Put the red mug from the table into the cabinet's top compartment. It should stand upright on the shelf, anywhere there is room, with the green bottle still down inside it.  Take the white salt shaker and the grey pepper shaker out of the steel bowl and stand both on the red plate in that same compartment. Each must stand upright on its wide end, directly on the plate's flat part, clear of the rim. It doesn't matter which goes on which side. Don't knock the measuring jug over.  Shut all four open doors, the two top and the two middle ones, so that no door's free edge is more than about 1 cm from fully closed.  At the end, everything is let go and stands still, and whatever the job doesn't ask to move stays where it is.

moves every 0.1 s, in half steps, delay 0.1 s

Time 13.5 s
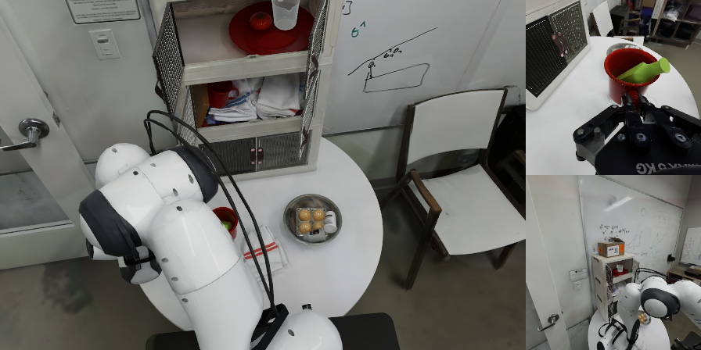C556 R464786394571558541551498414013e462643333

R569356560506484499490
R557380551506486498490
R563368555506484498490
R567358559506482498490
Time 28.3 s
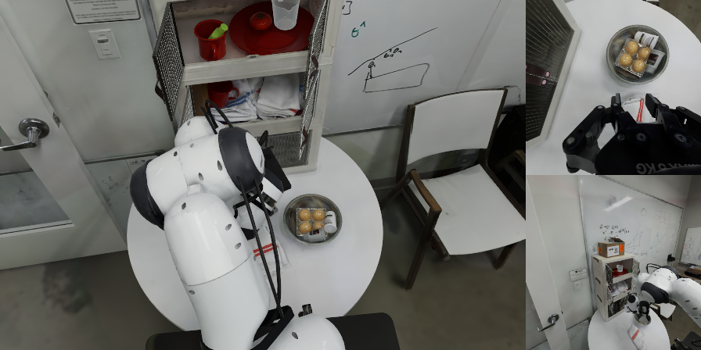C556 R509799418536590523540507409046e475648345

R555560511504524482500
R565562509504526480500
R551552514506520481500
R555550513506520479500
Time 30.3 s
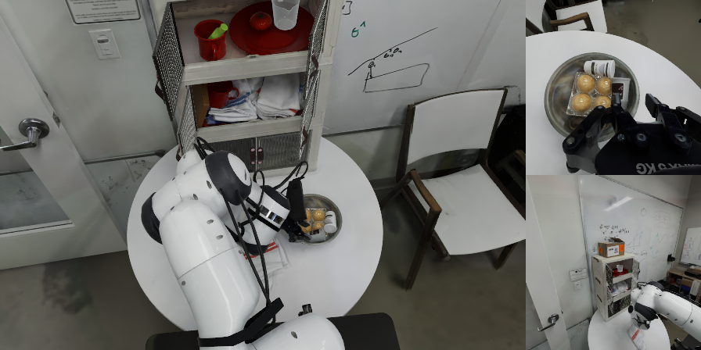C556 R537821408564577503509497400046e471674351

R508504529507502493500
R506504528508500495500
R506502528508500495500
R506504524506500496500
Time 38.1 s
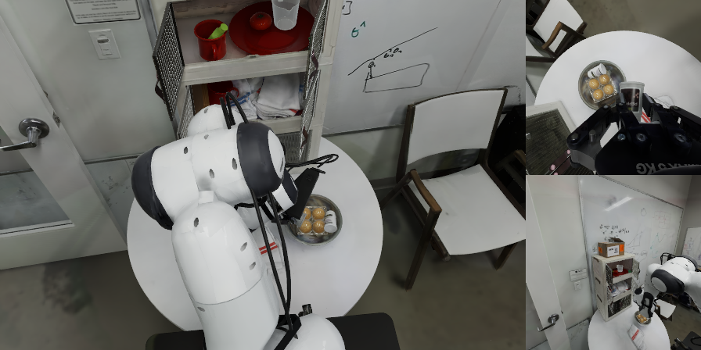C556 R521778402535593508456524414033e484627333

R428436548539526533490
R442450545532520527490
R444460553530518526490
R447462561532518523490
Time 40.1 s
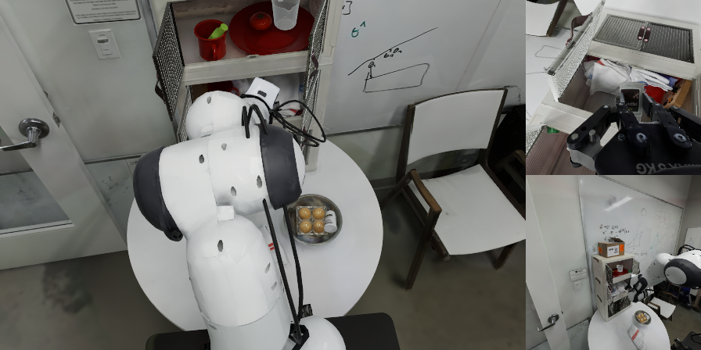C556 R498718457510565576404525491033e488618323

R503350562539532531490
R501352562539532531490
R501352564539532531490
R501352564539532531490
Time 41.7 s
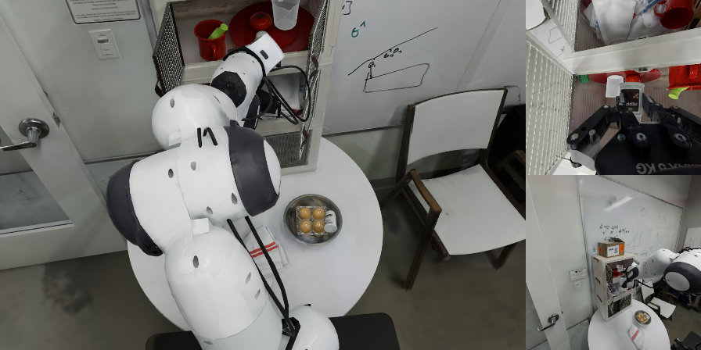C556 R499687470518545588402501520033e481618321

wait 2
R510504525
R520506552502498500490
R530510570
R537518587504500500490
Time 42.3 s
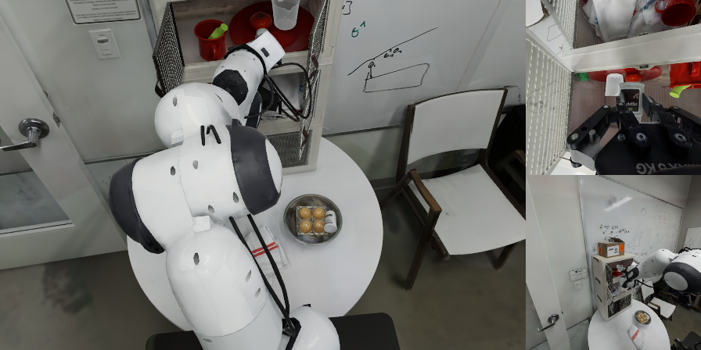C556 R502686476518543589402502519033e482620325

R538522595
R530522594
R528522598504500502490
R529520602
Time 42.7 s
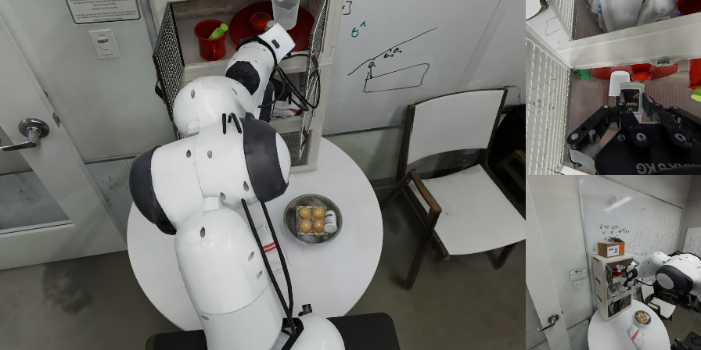C556 R507688486519541589402502520032e485626332

R526518598
R530524600504500502490
R530528600
R526536596
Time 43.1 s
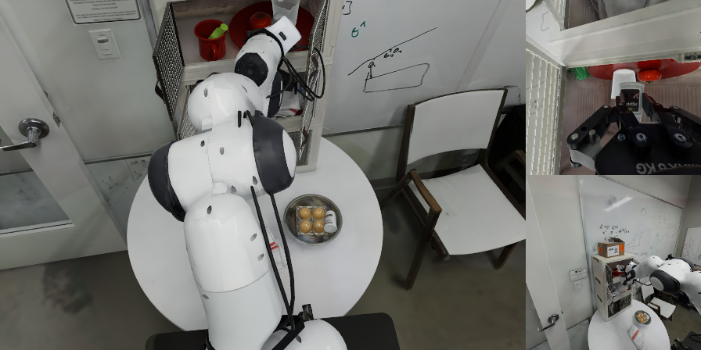C556 R511692497519539590402502520032e488636341

R524540588
R518534575
R515530563
R513524553
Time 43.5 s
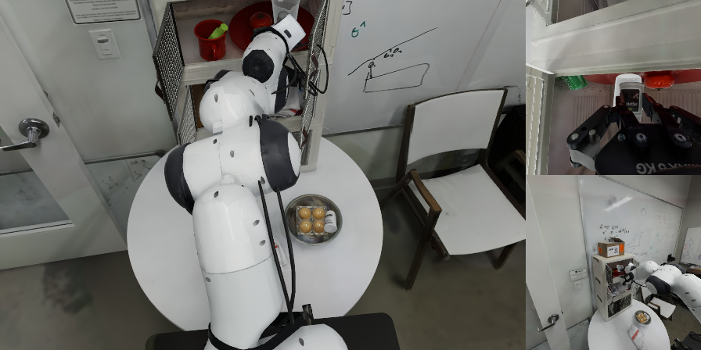C556 R514698507520539590402503520032e490647348

R512518545
R509510533
R508510525
R507512517
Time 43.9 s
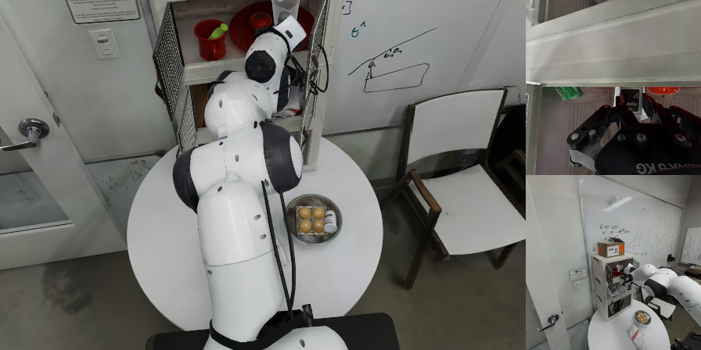C556 R515701511520538590402503520032e491651351

R507512513
R507514511
R507514509
R507514509
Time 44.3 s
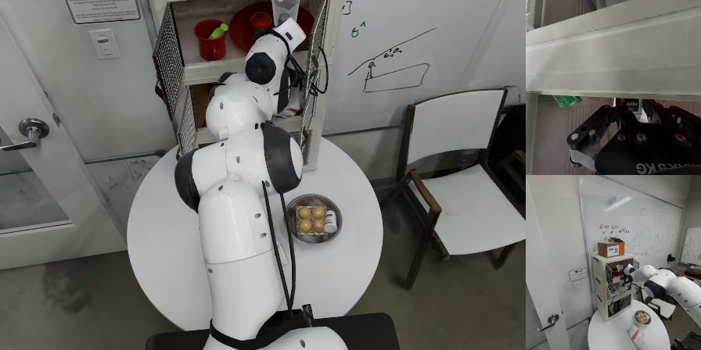C556 R514703511519539590402503520032e491653352

R507508509
R509504509
R509500507
R509500507
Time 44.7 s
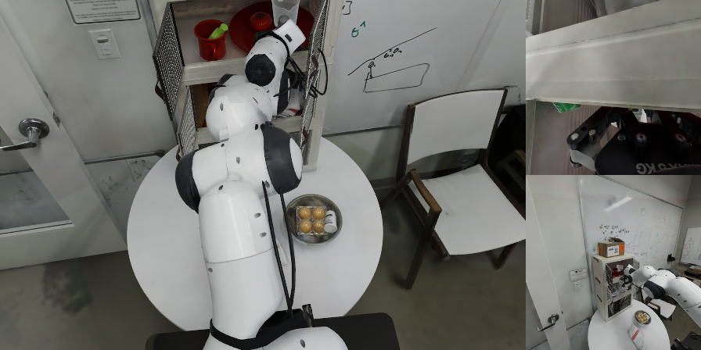C556 R514704511519539590402503520032e492654352

R509500507500500504514
R509500507500500504513
R509500507500500504513
R506500505500500502506
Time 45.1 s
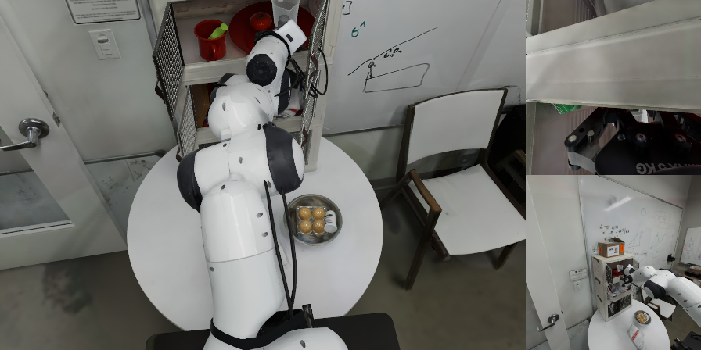C556 R515704512519539590402501520046e493655352

hold
hold
R494500501
R496500498
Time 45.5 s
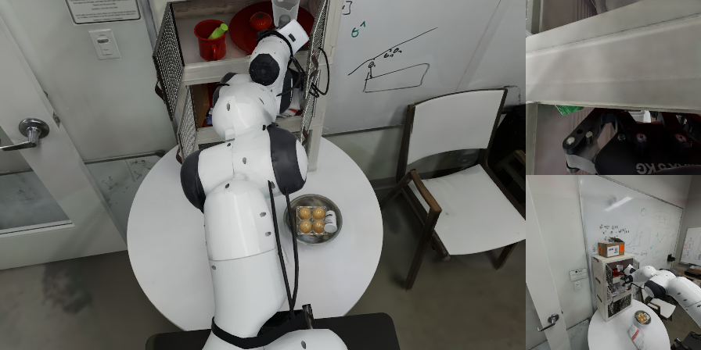C556 R516704513519538590402500520046e493655353

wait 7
R494482474
R490464451
R481448423
R477438400
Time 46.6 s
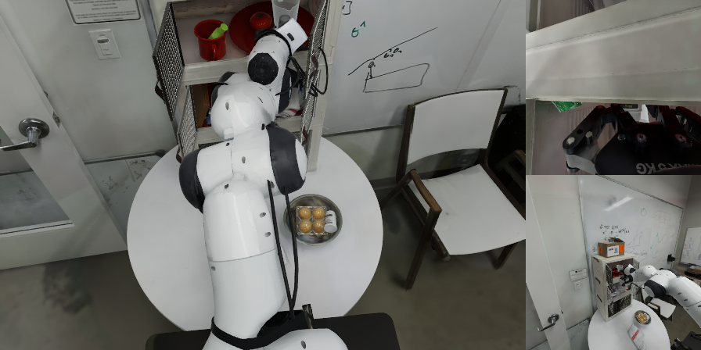C556 R514701511518538591402500520046e492651351

R474442384
R473450376
R475458372
R485474391
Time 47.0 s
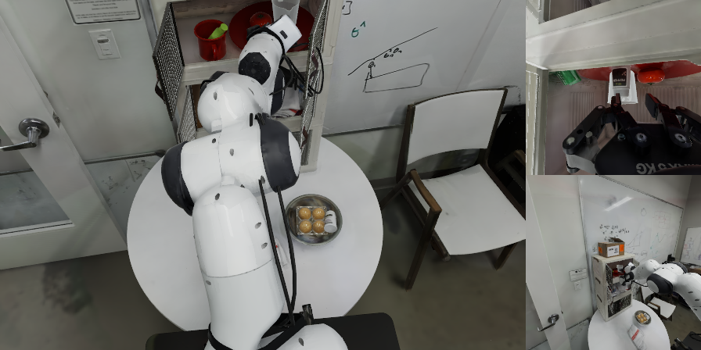C556 R508691498517537591402500519046e488637342

R487480389494502502500
R488482387494504502500
R486478379496504504500
R489482395
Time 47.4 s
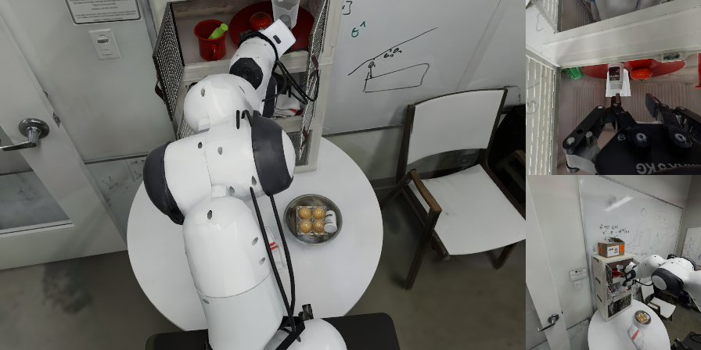C556 R505688489517539590402499519046e486628335

R489504395493504511500
R497528392488506519500
R501542388486508523500
R501560394485508531500
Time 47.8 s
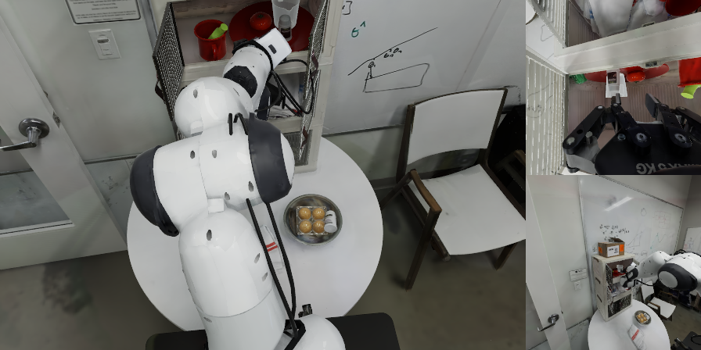C556 R502691476516545588403493521046e487621327

R500570402483510538500
R501572416485508537500
R505574421485508537500
R508576425485508537500
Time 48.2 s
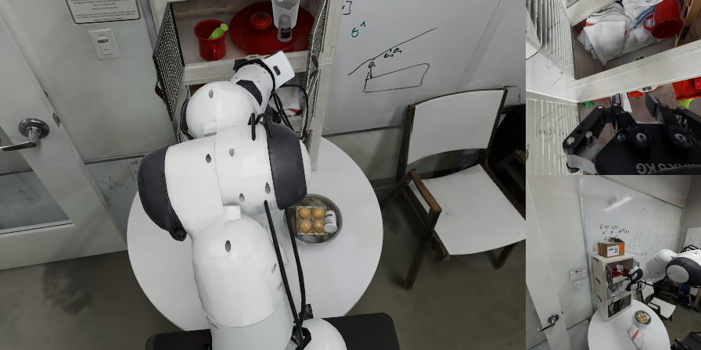C556 R502703466510555583406478526046e493618325

R508570429485510535500
R504570427485510537500
R500570428485510537500
R500568430485508537500
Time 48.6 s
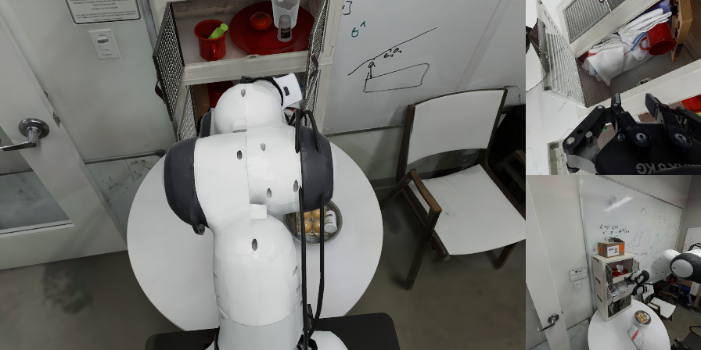C556 R502714460504561579411467531046e500617325

R506570429483510536500
R508572429483510536500
R508574431481510534500
R508578433481512534500
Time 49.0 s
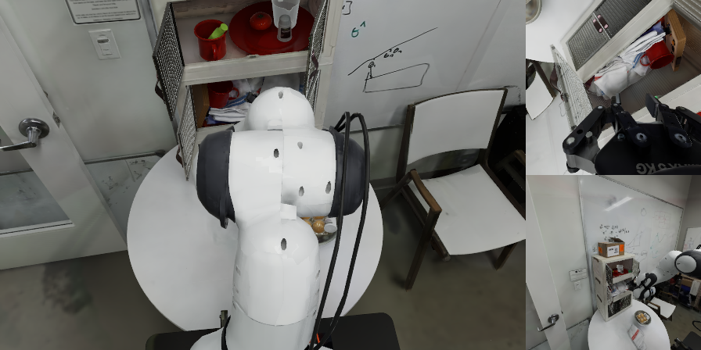C556 R504725452496568573419456538046e510617325

R513582437479512532500
R513586439479512532500
R506562455484510525500
R510560457484510523536
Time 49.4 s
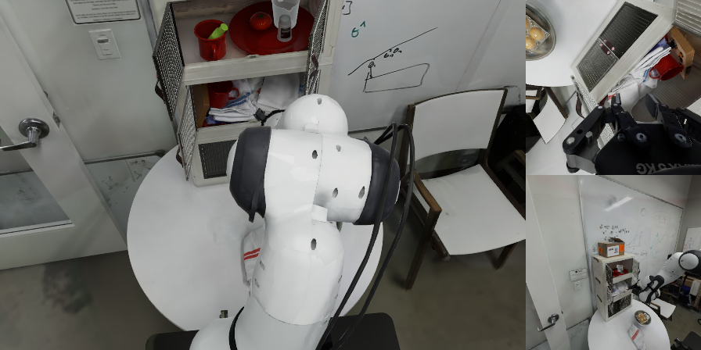C556 R508738444490575565428449547047e521620326

R512564455480512524536
R516574447478512526533
R512560457482510522523
R516562456482512520514
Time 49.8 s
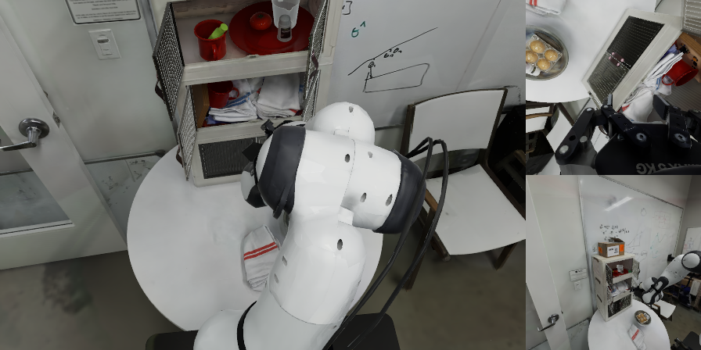C556 R511746439486580559434448555077e529622326

R518566454480512520500
R522572452476514522500
R517558460481512518500
R523558464479512518500
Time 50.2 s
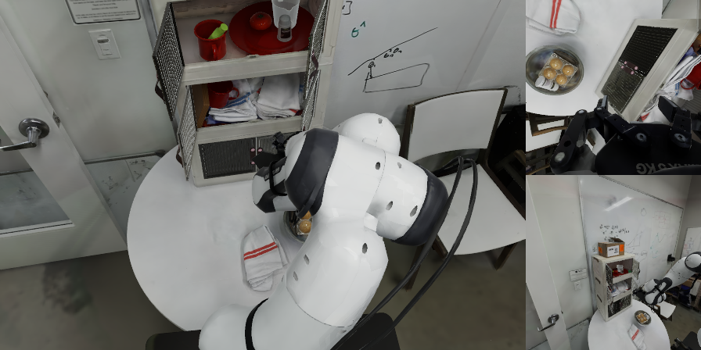C556 R517756432483585551441450564082e538626325

R525562464477512516500
R529566463475514518500
R524554474481512516500
R526556476479512514500
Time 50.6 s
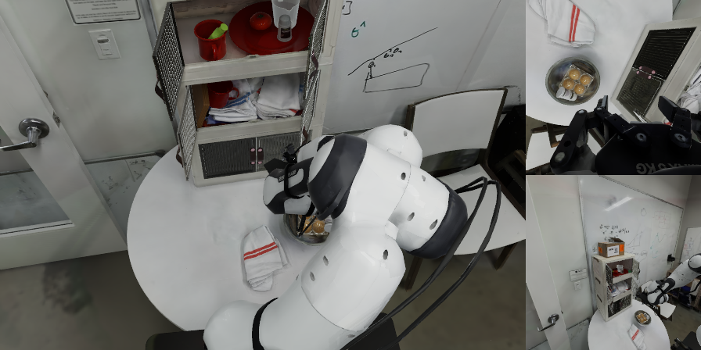C556 R524766425481590540448456573082e546631324

R530560473477512512500
R536564469473514512500
R528552478479512512500
R532556477477514512500
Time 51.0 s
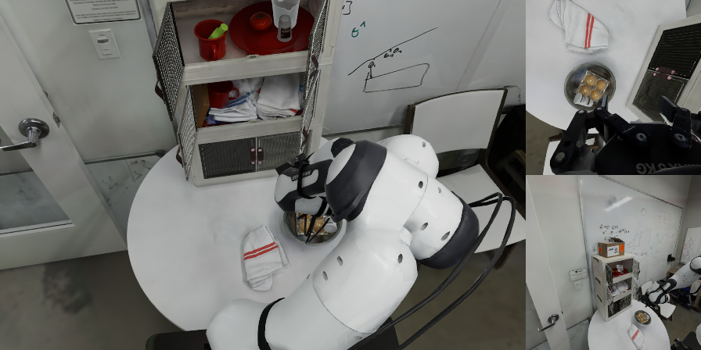C556 R530774421479593530453464581082e551635324

R536560475475514510500
R542568470471516510500
R532558477477512508500
R535562481477514508500
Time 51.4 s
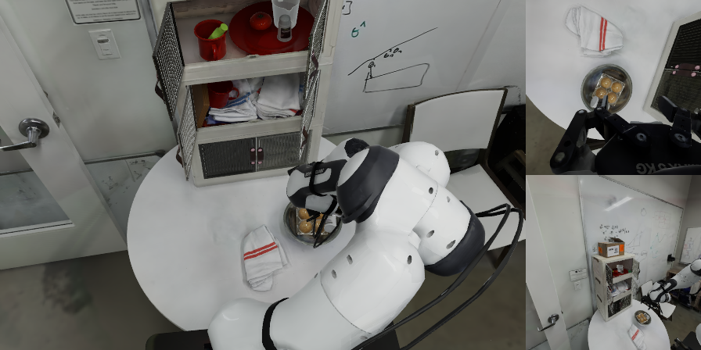C556 R538782416478596519459473587082e555639325

R537568483474516506500
R543578482470520505500
R529562492476516504500
R526568500476520500500
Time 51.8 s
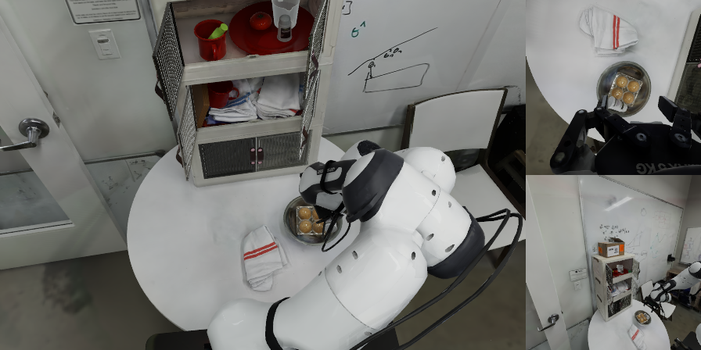C556 R545791412477597508465484592082e556645327

R526574504474524498500
R531576505472524496500
R532584517471528494500
R532590527471532490500
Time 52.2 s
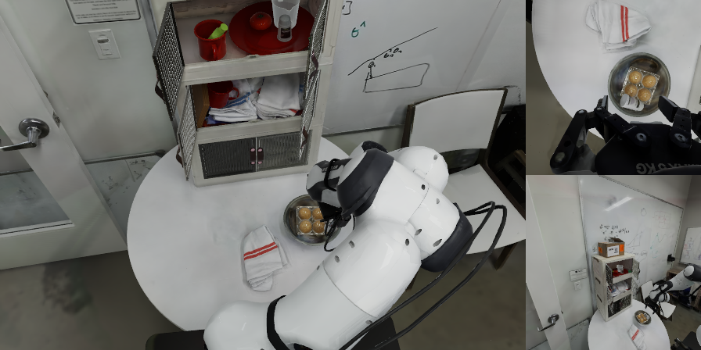C556 R551800411479598499473496596082e555651333

R525580530475530490500
R517580539477532486500
R512574545479532486500
R512568545481530484500
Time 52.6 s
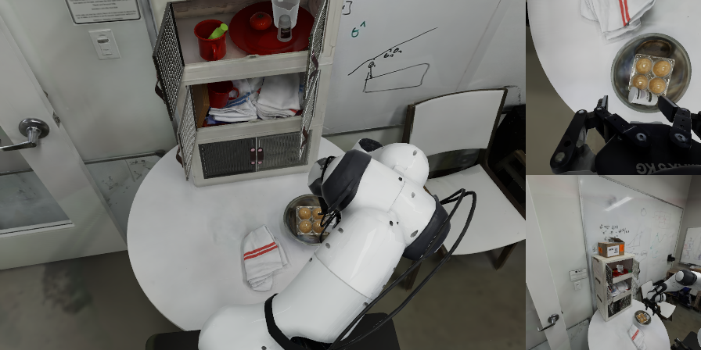C556 R556811415485598488488510599082e550662341

R505550538487522489500
R503544536491520489500
R503538532491520489500
R502534528491518489500
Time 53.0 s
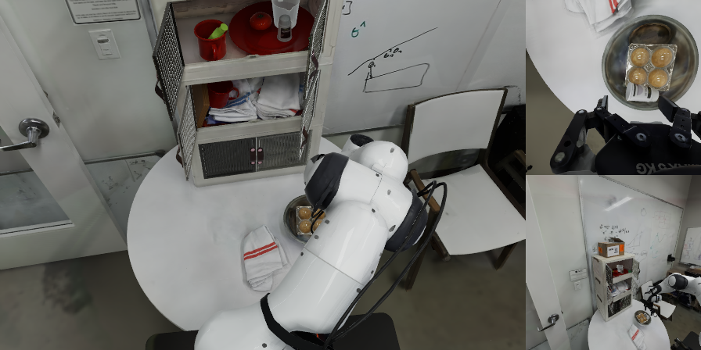C556 R557816419489598485496515599082e545668346

R498530526493516491500
R496528524493514493500
R496526522493514493500
R498524520493514493500
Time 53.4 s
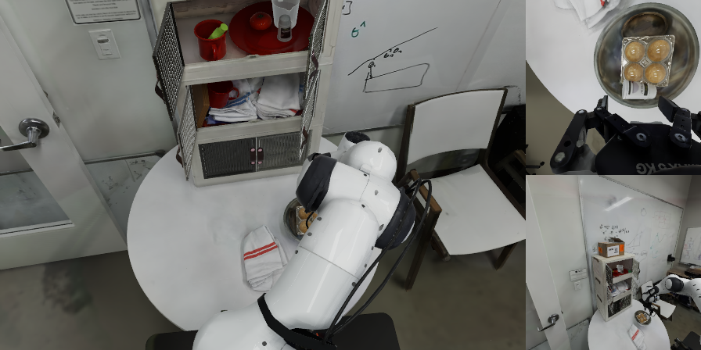C556 R558819423493598482502518598082e542674349

R496524520496514494500
R494524519496512494500
R493520513498510496500
R493516509498508498500
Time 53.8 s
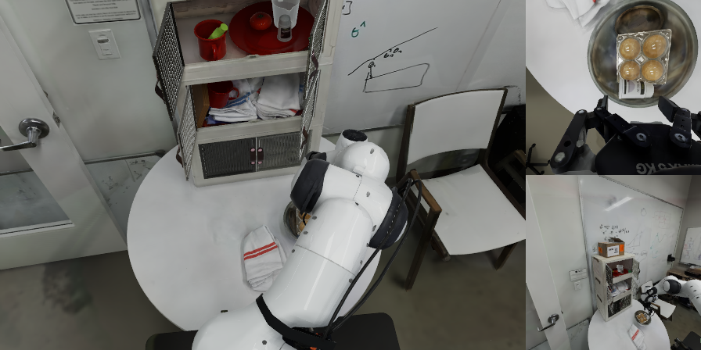C556 R558821425495598481506519598082e541677350

R492512505498506498500
R492508503498506498500
R490508503498506500500
R488508503
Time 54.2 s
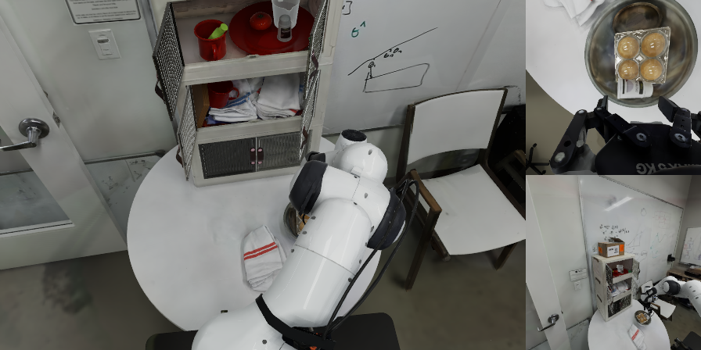C556 R559821425495598481507519598082e540678350

R490506503
R494506502
hold
hold
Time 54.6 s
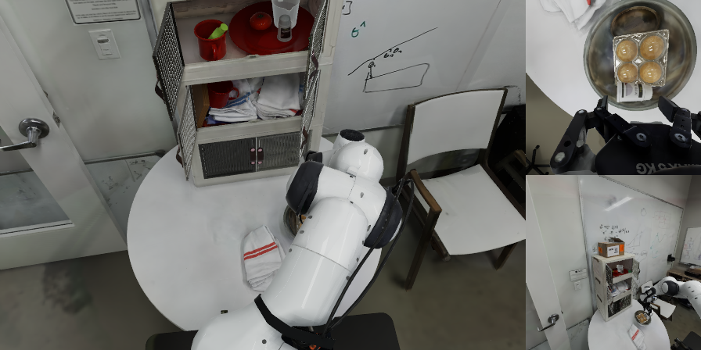C556 R557822425494598480509520598082e539679351

hold
hold
hold
hold
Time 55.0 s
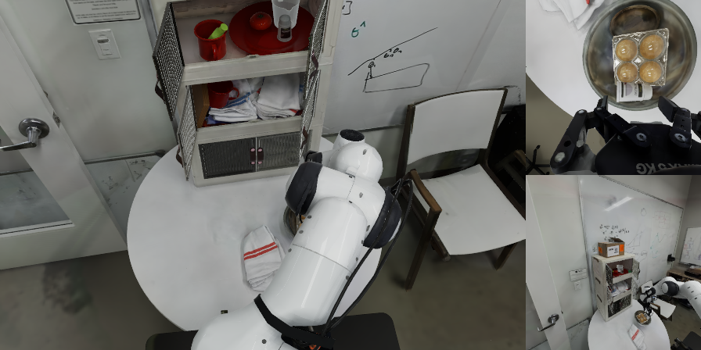C556 R557823425494598480509520598082e539680351

hold
R496518500
R494534502
R494544504
R492546505
R495542506
R497530508
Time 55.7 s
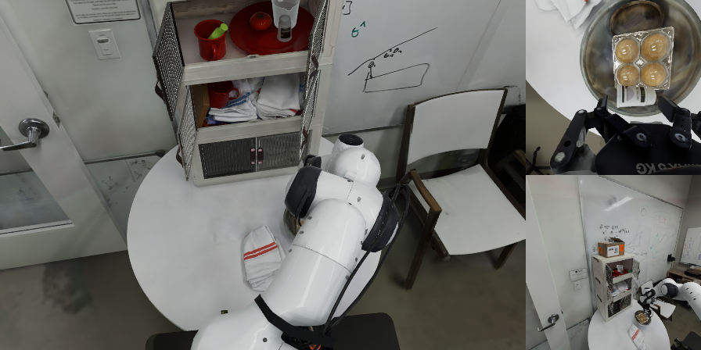C556 R556828424494598480509521597082e538684351

R499524508
R501520508
R501518506
R500518504
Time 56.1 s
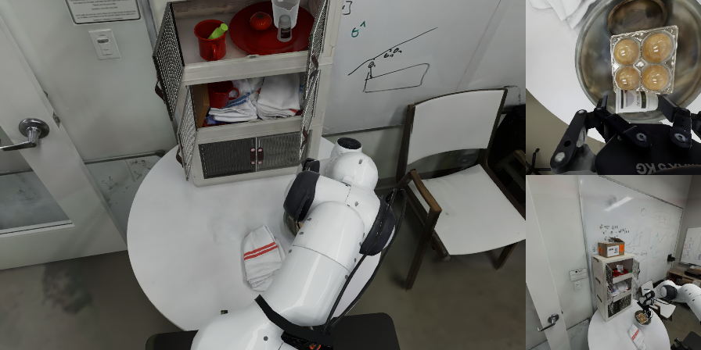C556 R556832425494598480510521597082e538688351

R500520504
R500520502
R500516504
R501510506
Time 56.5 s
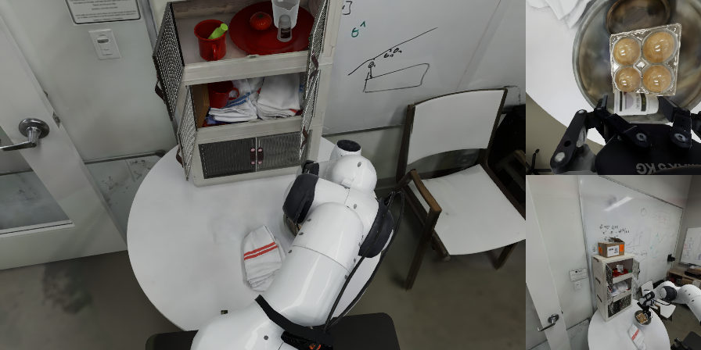C556 R556834424493598480510521597082e538690351

R502506506
R502502506
R502502506504498498460
R501502506502498498460
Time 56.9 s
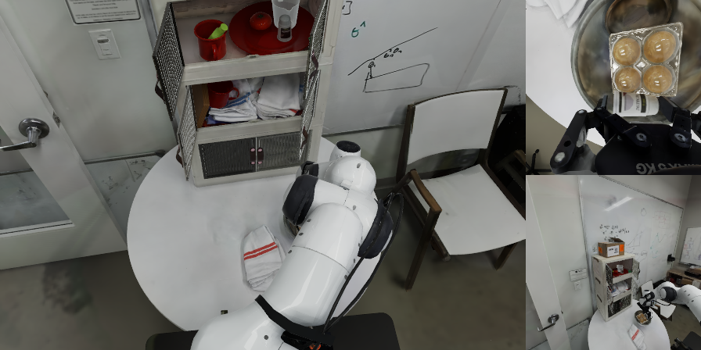C556 R556834424494598480510521597079e537690351

R501502506502498498460
R500502504502498500460
R500502504502500500460
R500502502502500500460
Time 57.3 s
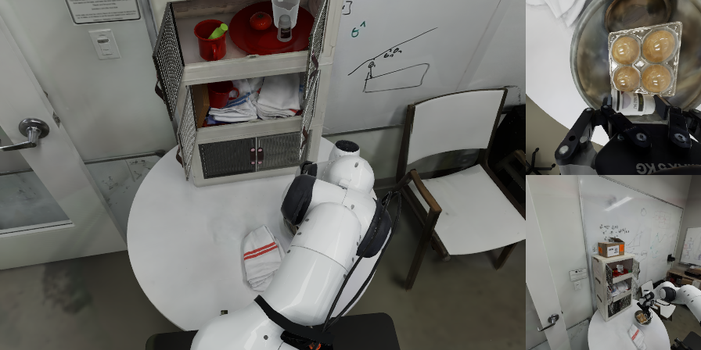C556 R556834425494598480510520597069e537690351

hold
hold
hold
hold
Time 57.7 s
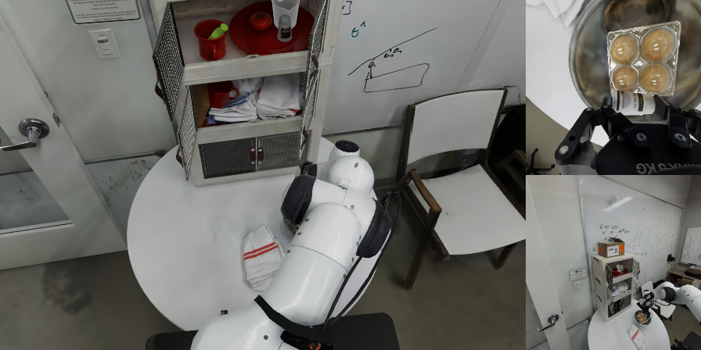C556 R556835425495598481510520598069e537689351

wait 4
R502470502
R504438506
R508412479502498500490
R510390449502498500490
R511404411502496500490
R508422383502496500490
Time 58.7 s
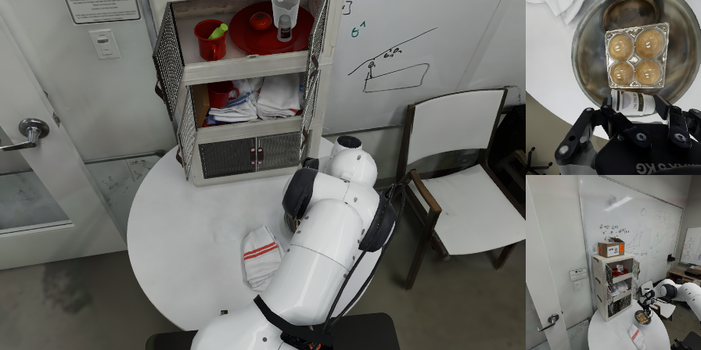C556 R559825424497599485509515598069e539679350

R507442367
R497458388500496502490
R495468392
R497476396502494502490
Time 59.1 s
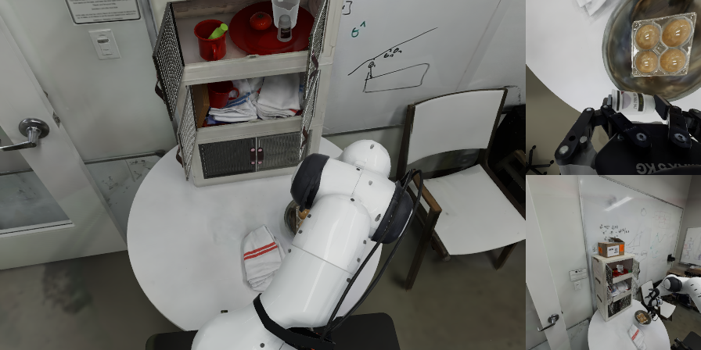C556 R562822410497599486509514599069e542667348

R501482390504492500490
R500482408502494500490
R498486406502494500490
R498490408502492500490
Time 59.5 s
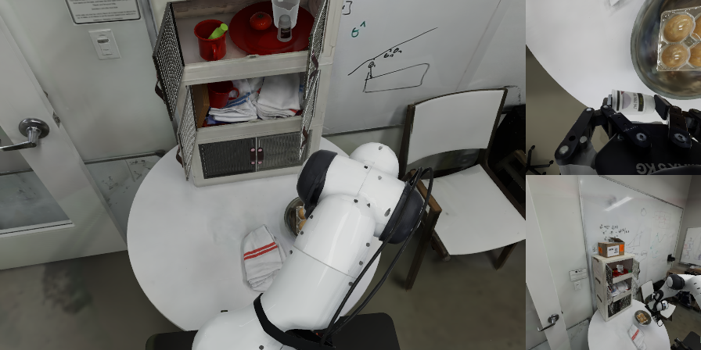C556 R564824399499599488508512599069e543664346

R502494400504492500490
R497492418502494502490
R494512430502494502490
R491530443502494502490
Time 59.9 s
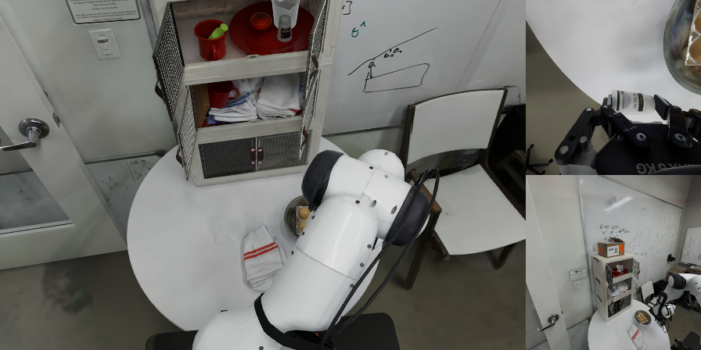C556 R567827386500600490506510599069e545663345

R490540453502494502490
R487558467502494504490
R486564479
R487562491
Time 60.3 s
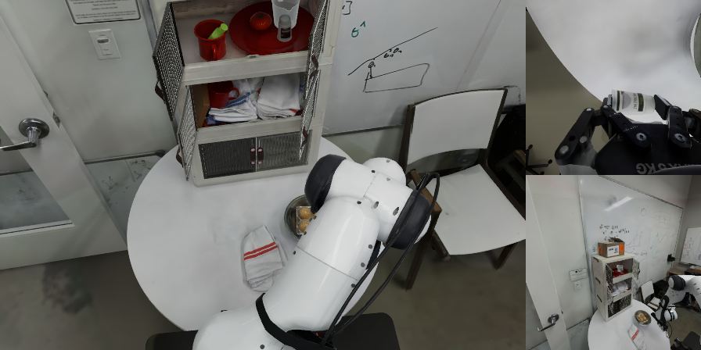C556 R567833381500600491505509599069e547667345

R492554501
R495546506
R495538506
R495532506
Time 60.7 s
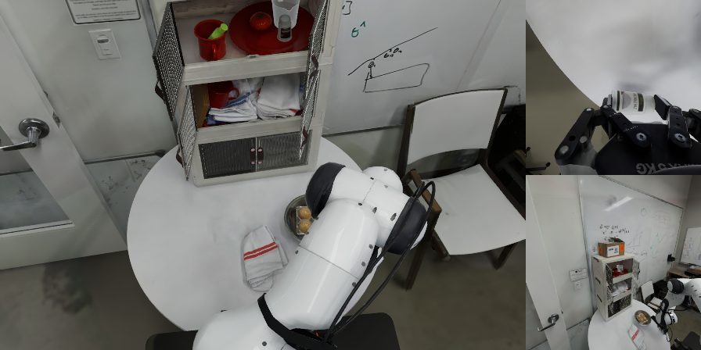C556 R567841380500600491505509599069e547674346

R495526506
R493524507
R493524507
R493524507
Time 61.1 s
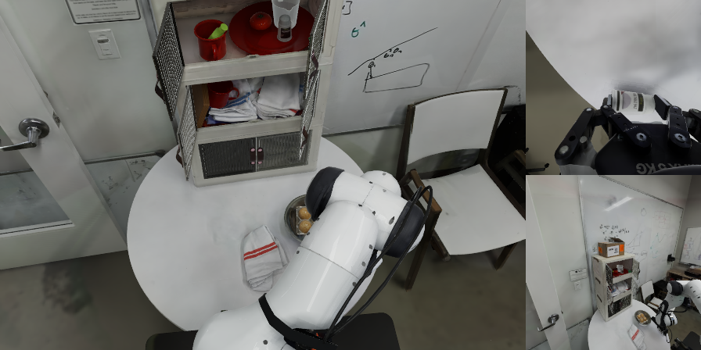C556 R567844380500600491504509599069e547677346

R493520507
R493514507
R492508505
R492504505500500502520
